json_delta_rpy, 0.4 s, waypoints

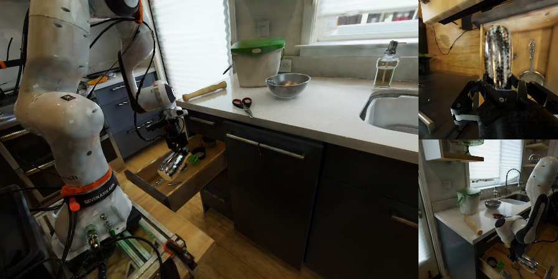R 377 106 -161, -22 -41 -88, -2 91 -42, 70. Camera -81 -571 368, 60 62 -50, 66 -74 -13

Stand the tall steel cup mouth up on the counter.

{"arm": {"position": {"x": 32.4, "y": -47.9, "z": 182.7}, "rotation": {"roll": -5.5, "pitch": -15.6, "yaw": -8.7}, "grip": 0.33}}
